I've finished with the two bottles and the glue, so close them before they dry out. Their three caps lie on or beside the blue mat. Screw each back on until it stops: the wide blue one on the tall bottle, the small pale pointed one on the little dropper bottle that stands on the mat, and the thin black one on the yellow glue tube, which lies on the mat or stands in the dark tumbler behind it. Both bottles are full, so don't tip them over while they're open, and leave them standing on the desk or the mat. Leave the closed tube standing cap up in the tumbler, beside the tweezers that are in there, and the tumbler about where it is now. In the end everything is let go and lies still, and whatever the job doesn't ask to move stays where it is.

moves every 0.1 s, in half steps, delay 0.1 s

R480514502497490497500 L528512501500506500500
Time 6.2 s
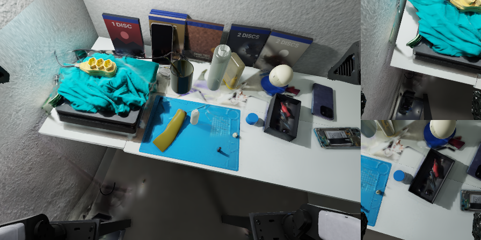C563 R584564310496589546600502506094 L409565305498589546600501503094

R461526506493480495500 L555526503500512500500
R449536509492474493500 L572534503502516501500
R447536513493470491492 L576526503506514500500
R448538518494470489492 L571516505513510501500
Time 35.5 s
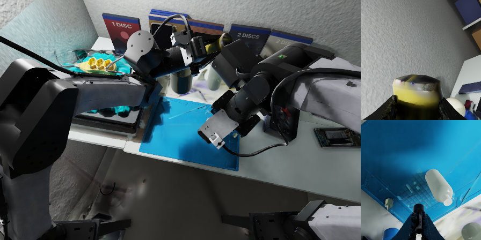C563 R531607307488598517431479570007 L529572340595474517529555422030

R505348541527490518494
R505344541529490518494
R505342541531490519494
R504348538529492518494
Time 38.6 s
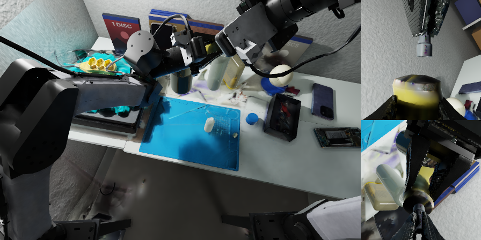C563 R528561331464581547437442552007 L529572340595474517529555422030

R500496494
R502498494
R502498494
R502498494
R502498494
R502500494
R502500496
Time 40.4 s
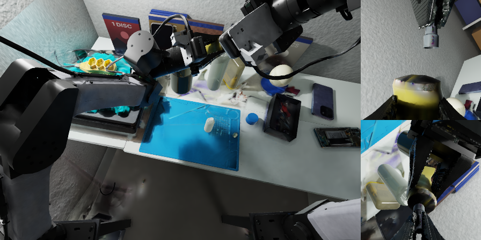C563 R530561330464581547437442551007 L529572340595474517529555422030

R504506528511500505494
R502502527511500505494
R498502521509500504494
R496500516507500503494
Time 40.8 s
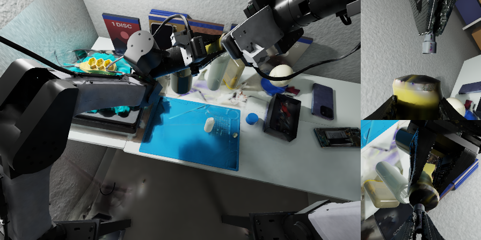C563 R531562331463579549438440550007 L529572340595474517529555422030

R496500516507500503494
R496500516506500502494
R499502513
R500500511
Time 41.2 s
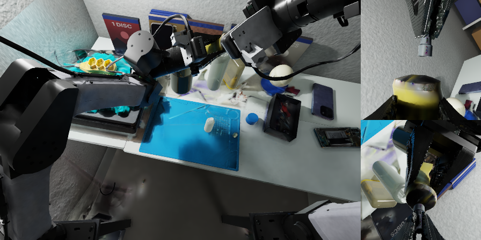C563 R530561332462578551438438549007 L529572340595474517529555422030

R500502506
hold
hold
R500504500
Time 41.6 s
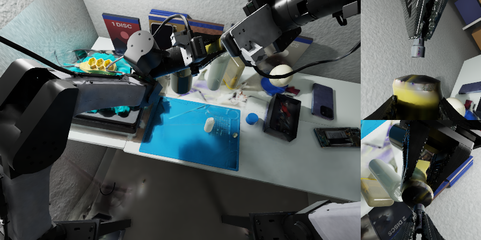C563 R530561333462577551439437548007 L529572340595474517529555422030

R500504500
R500504500
R500504500
R500504500
R500504500
R500504500
R500504500
R500504500
R500504500
R500504500
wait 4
R501506498
R501508498
R500510500
R498506504498500499494
R496502505
R494504509
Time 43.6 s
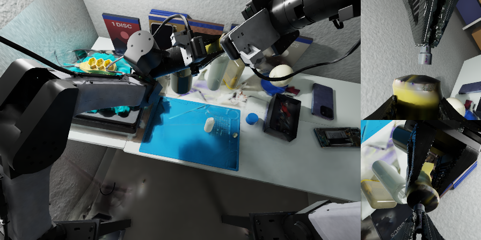C563 R530563333463578550438439549007 L529572340595474517529555422030

R494508510498500499494
R490512513
R490510513
R493504512
R494502510
R492502510
R492502510
R492502510
R494502510
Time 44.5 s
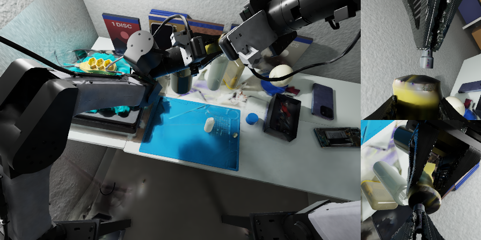C563 R530564333463579549438440550007 L528572340595475518529555422030

R496500509 L501496498
R498498506 L504494495
R498498504 L504494495
L504494495
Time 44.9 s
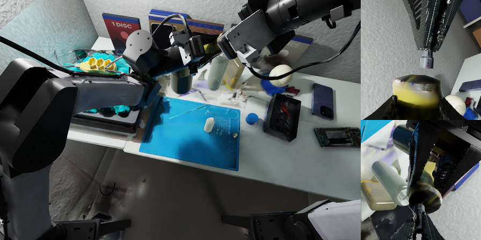C563 R530565334463579549438440550007 L528572341595475518529554421030

L504494495
L504494495
L502494494
L502494494
L502494494
L502494496
L502494496
L502494496
L502494496
L502494496
L502494496
L502496496
L502494496
L502496496
